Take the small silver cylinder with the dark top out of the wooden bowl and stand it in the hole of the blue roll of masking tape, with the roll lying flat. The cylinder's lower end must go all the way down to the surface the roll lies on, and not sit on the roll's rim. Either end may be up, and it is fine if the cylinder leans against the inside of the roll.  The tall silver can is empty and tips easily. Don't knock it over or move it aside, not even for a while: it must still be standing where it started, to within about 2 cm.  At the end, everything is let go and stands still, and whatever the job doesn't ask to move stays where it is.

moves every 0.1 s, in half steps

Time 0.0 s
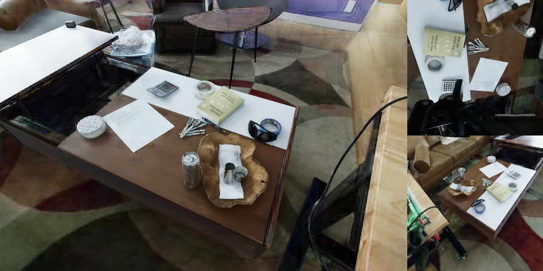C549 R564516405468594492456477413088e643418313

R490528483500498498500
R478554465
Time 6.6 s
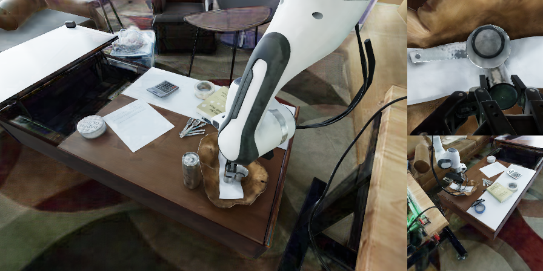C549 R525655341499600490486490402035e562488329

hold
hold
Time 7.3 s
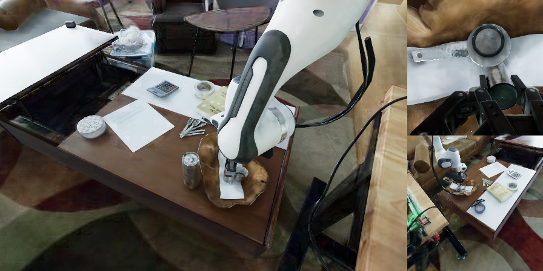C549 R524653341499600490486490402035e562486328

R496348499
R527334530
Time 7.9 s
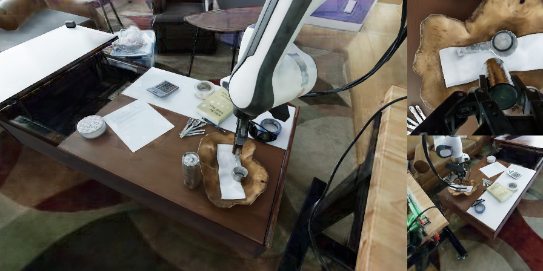C549 R533629356499600491484491402035e571464332

R636478636
R627486634497496503490
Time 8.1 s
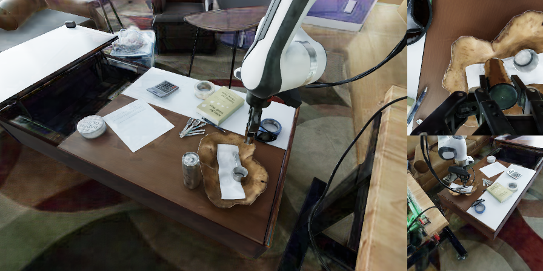C549 R544628368501600491483491402035e576463340

R617486631497496505490
R610486627497494505490
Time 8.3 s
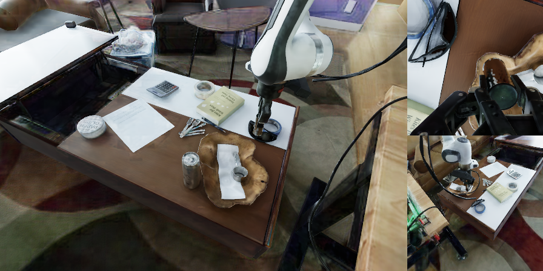C549 R553629379501600491483491402035e580462348

R605486628499494506490
R603498630499494506490
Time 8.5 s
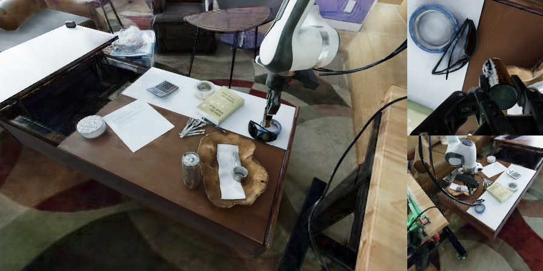C549 R563629388501600490483490402035e586462354

R598510633499494506490
R583540620499494506490
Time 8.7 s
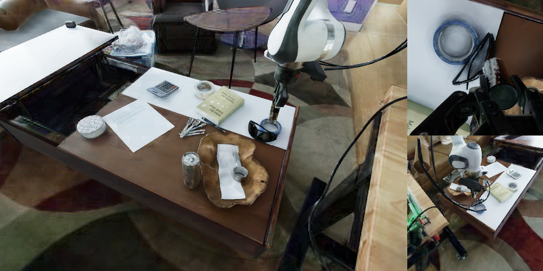C549 R571628398500599490483490402035e590463359

R569570609499494504490
R541590573499494504490
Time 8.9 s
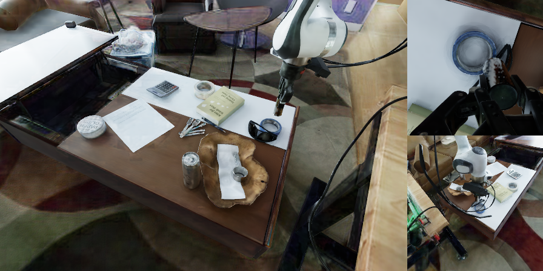C549 R578632405500599489483490402035e594466364

R517600546501494504490
R496578522501494504490
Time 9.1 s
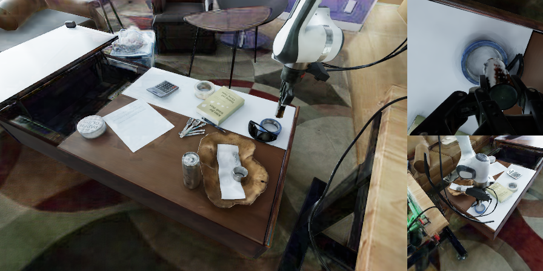C549 R581638408501599489483489402035e595472368

R484550514503496505490
R478526513502496507490
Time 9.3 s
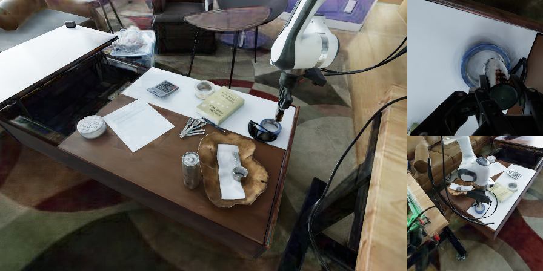C549 R581642408501599488484488402035e594476369

R480508515504496507490
R484502514505496505490
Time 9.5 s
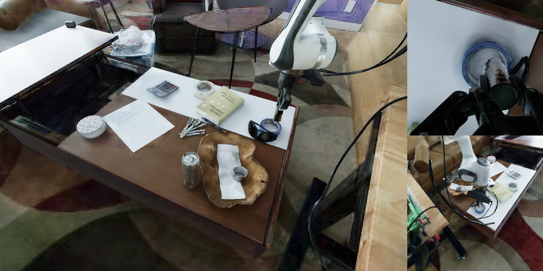C549 R580643408501599488484488402035e594477369

R487502511505498505490
R490502508503498505490
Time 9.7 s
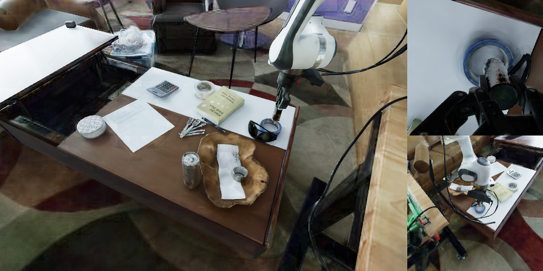C549 R579642409500599489485489402035e594477369

R495504505
R499504504
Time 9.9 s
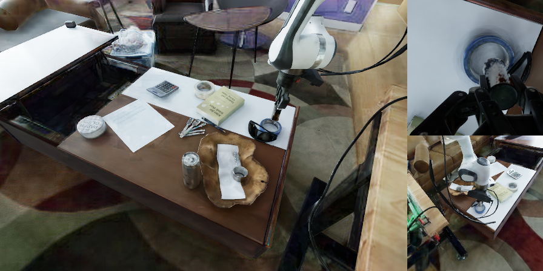C549 R578642409499599489485489402035e595477369

R503504503
hold
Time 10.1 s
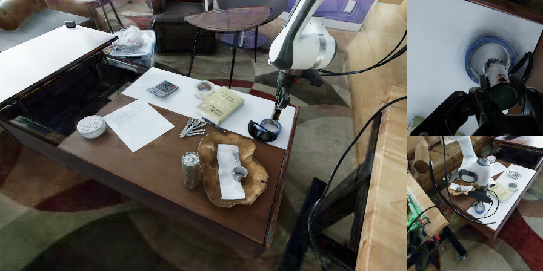C549 R579643410499599489485489402035e595477370

hold
hold
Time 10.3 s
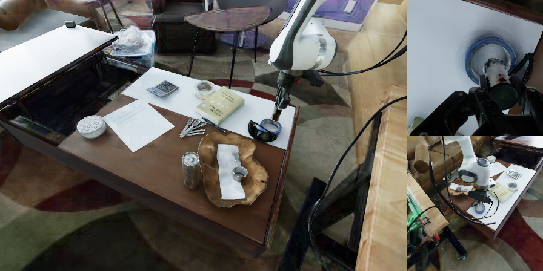C549 R579643410499599489485489402035e595477370

hold
hold
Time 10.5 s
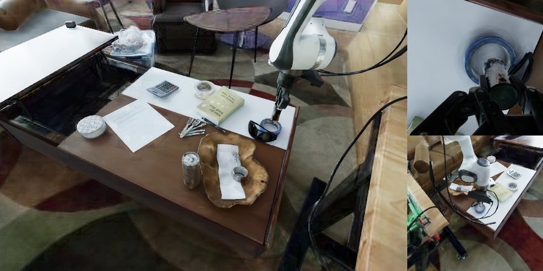C549 R578643409498599489486489402035e595478370

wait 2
R495524495
R490548489
R490574489
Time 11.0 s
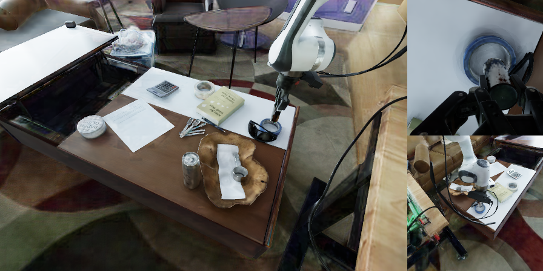C549 R578645409498599489486489402035e595480371

R492590492
R494582499
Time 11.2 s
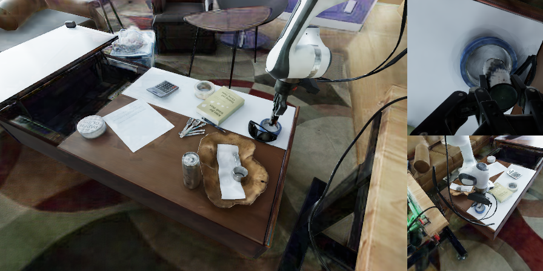C549 R578651407499599489486489402035e594485371

R497568503
R496542507
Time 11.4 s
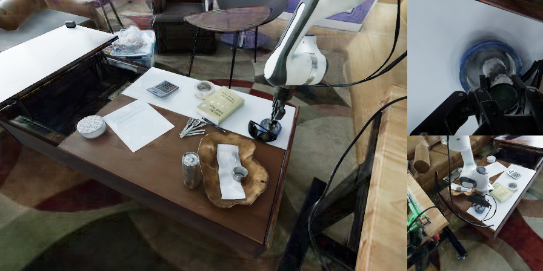C549 R578656407499599489486489402035e594489372

R496522509
R494508507
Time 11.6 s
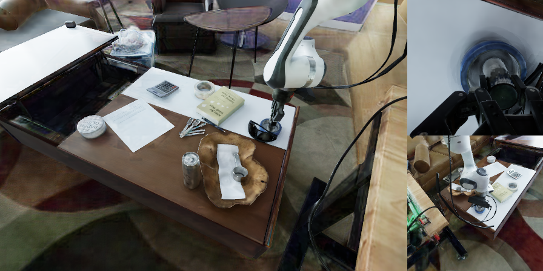C549 R578658407499599489486489402035e594491372

R497500505
hold
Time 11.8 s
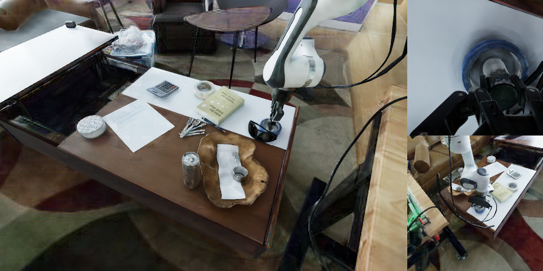C549 R577658408499599490486490402035e594491372

hold
hold
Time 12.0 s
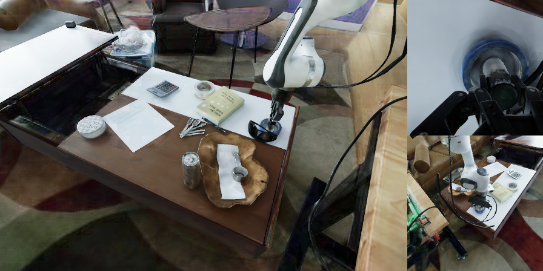C549 R577658408499599490486490402035e594491372

R500502500500502500540
R500502500500502500540
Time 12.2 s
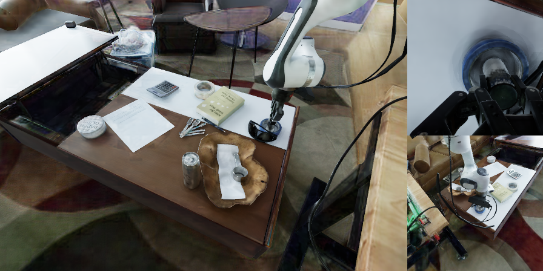C549 R577658408499599490486490402039e594491372

R500500500500502500540
R500500500500500500540
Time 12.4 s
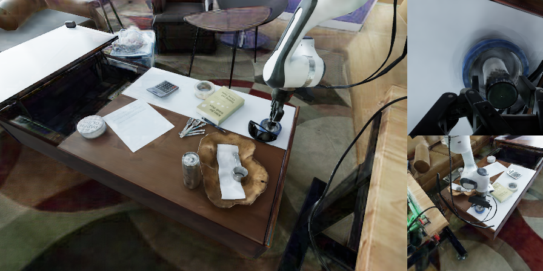C549 R577658408499599490485490402057e594491372

R500500500500500500535
R500500500500500500526
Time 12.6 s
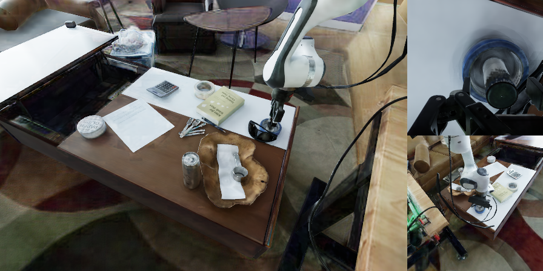C549 R577658408499599490485490402075e594491372

R500500500500500500517
R500500500500500500507
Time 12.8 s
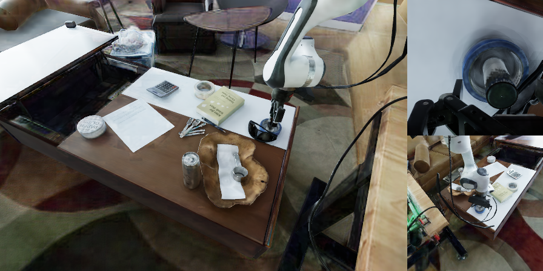C549 R577658408499599490485490402088e594491372

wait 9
R500478502
R501454504
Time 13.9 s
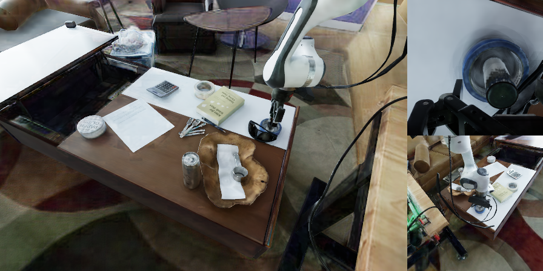C549 R577658408499599490485490402088e594491372

R502422507
R504390507
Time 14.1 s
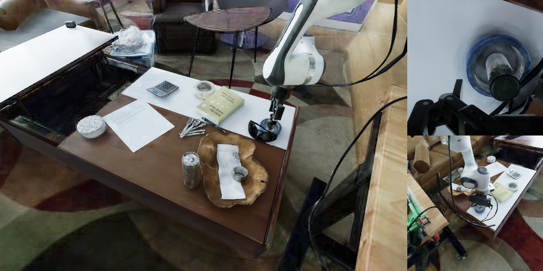C549 R576655410498600491485491402088e594489372

R510374502
R516370496
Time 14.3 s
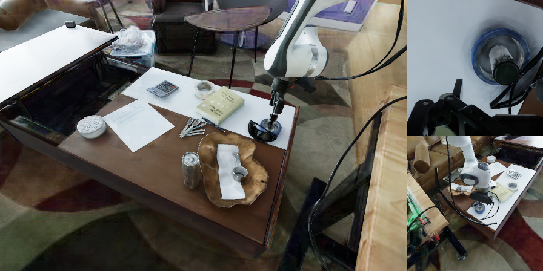C549 R575648413497600493485492401088e595483371

R519400484493500496500
R521432476493498496500
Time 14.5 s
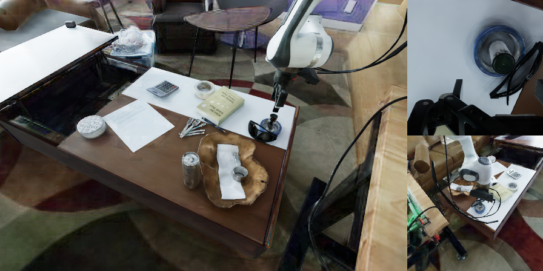C549 R575641414497600492485492401088e596477370

R520460472493498496500
R517476473493498494500
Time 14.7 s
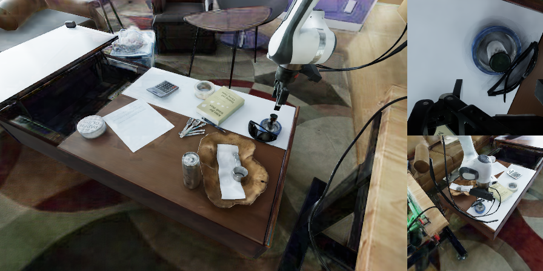C549 R576639413497600492485491401088e596475370

R516484477495498495500
R513482481495500497500
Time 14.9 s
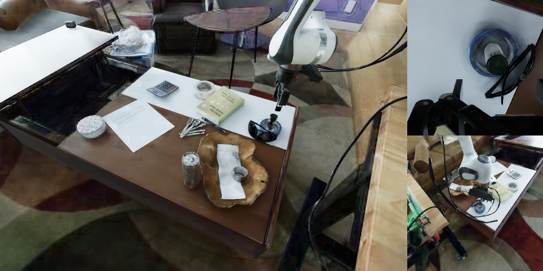C549 R576639412497600491485491402088e596474369

R510482486
R504484491
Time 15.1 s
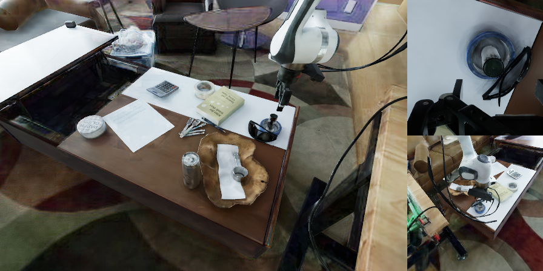C549 R577638411498599490485489402088e596473369

R501488496
R499494498
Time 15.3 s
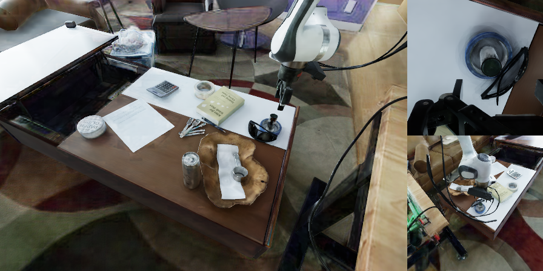C549 R578637410498599489485489402088e596472368

hold
R500504500
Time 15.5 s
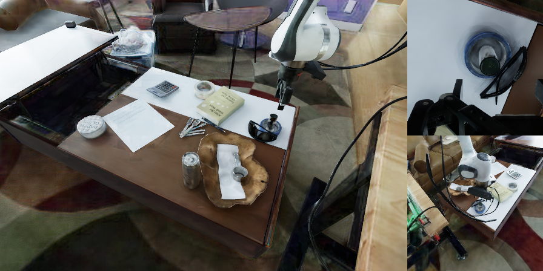C549 R577636410499599489486489402088e596471368

R500506502
R499506504
R499506504
R499506504
R499506504
R499506504
R499506504
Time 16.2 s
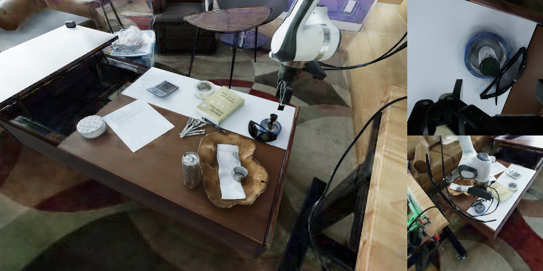C549 R578636410499599489485489402088e596471368

R499506504
R497506503
R497504503
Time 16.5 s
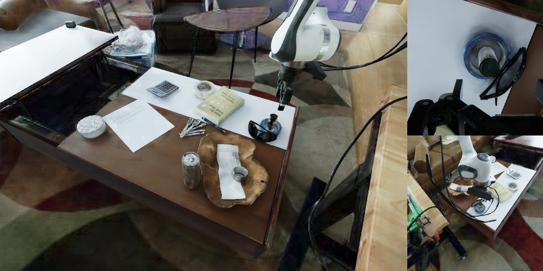C549 R578637410499599489485489402088e596472368

R497504505
R497502503
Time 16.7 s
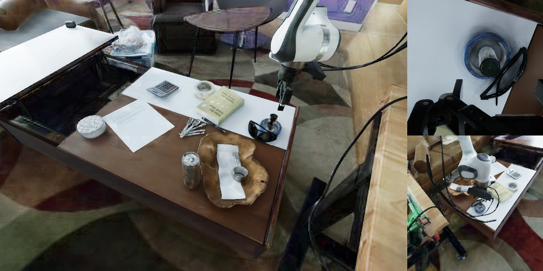C549 R578637410499599489485489402088e595472368

R497502503
hold
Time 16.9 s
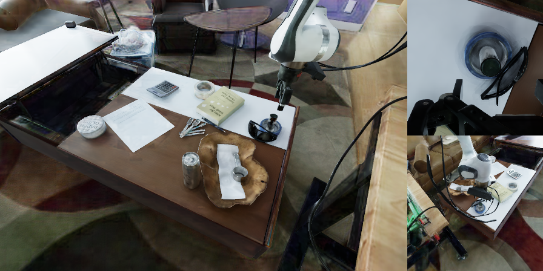C549 R577637410499599489485489402088e595472368

hold
hold
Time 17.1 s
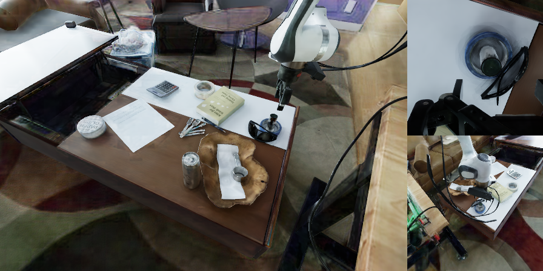C549 R577637410499599489485489402088e595472368

hold
